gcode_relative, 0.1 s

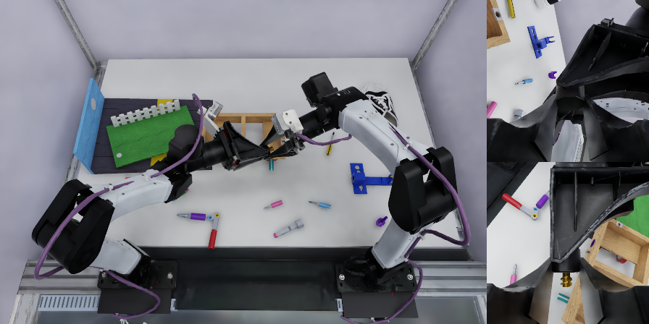R 266 -25 203, -28 89 -36, 89 39 26, 29. L 261 -7 201, 44 -89 -16, -17 -25 95, 29. Camera -181 12 955, 48 2 -88, 1 -100 -2

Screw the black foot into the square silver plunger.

T1 G91 G1 X0.0 Y0.0 Z0.0 A0.0 B0.0 C0.0 S49.8
T2 G91 G1 X0.0 Y0.0 Z0.0 A0.0 B0.0 C0.0 S18.5
